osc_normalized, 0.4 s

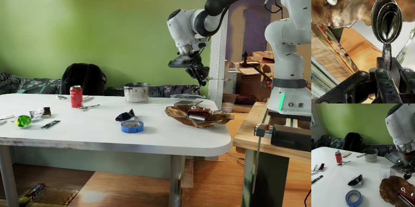R 341 108 172, -24 -43 -87, 92 -38 -7, 14. Camera -30 1141 352, 51 -83 -25, -85 -52 0

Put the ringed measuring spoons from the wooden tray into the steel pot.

[0.331, -0.072, 0.092, -0.035, 0.009, 0.202, 1.00]
